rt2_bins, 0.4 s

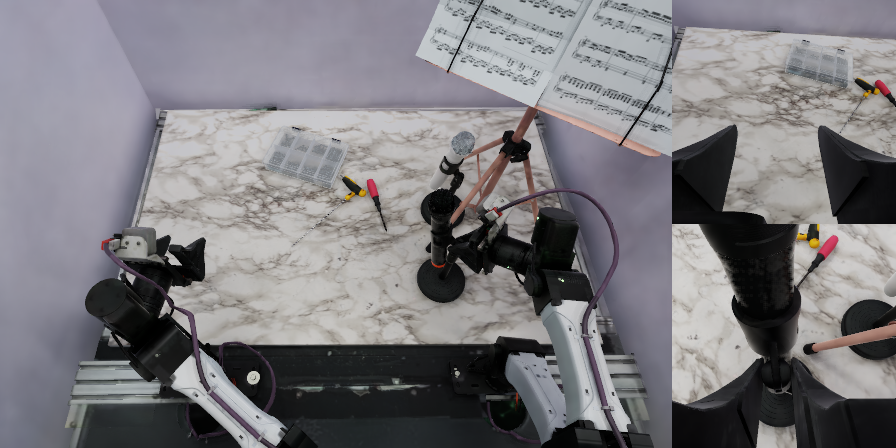R 227 -208 183, 60 71 -38, 76 -65 0, 24. L 204 324 252, 99 -15 -5, -14 -98 15, 67. Camera -169 47 963, 50 -1 -87, -1 -100 0

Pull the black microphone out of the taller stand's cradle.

0 133 180 173 129 103 169 255 128 128 128 128 128 128 68
